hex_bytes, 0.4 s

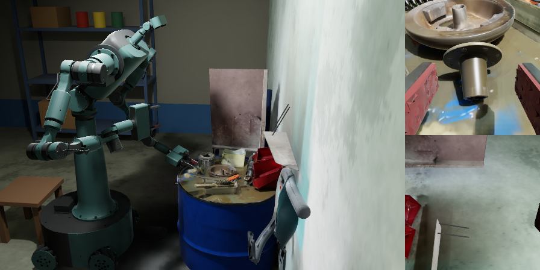R -211 505 1636, 65 0 76, -2 -100 1, 85. L -50 857 1866, 87 34 -36, -39 4 -92, 44. Camera 910, 0 34 94, 100 0 0

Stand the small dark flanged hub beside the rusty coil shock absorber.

8008008008008008000007B780480F89287C7907CC
